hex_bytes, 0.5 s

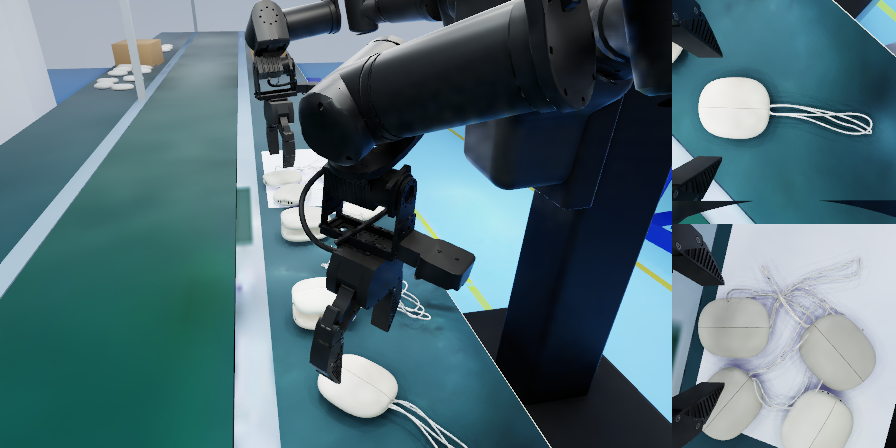R -142 441 1149, 0 100 -1, 41 -1 -91, 108. L 28 438 445, -5 100 3, -58 0 -81, 108. Camera 492, 0 47 88, 100 -1 0

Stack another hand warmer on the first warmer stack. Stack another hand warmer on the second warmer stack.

8167AA8248008008000058298238297FC7F582F009
